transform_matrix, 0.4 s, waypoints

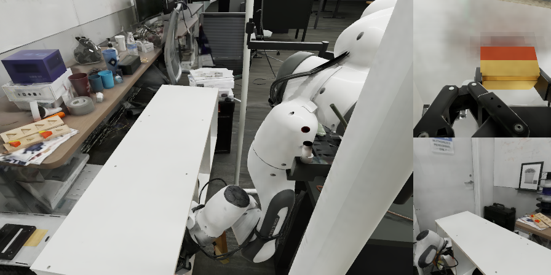R 571 323 -255, 53 14 -84, -18 98 5, 64. Camera 417 652 497, 11 -79 -60, -99 -14 0
matrix: -0.831 -0.180 0.526 0.571 -0.124 0.982 0.141 0.323 -0.542 0.052 -0.839 -0.255; gripper: 0.064

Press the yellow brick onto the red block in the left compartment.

matrix: -0.797 -0.233 0.557 0.586 -0.189 0.972 0.136 0.326 -0.573 0.003 -0.819 -0.264; gripper: 0.025
